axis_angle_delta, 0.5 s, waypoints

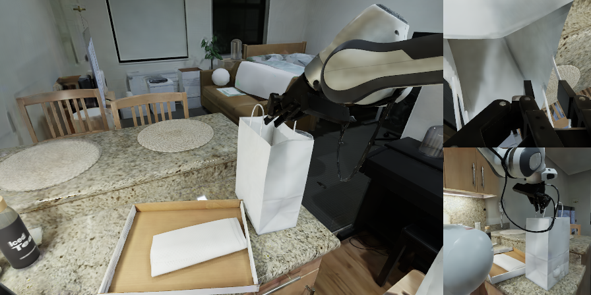R 491 -1 383, 59 18 -78, 19 92 36, 30. Camera 18 434 649, 76 -43 -49, -49 -87 0

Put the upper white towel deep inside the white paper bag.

position: -4.7 -0.4 9.2; rotation: -0.39 0.00 -0.92 1.9; gripper: 3.0
